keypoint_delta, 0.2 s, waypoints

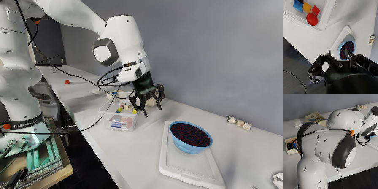R 55 208 405, 36 93 10, 87 -37 32, 63. Camera 370, 1 32 95, 100 -5 0

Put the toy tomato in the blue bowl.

R463497524497502494508499489
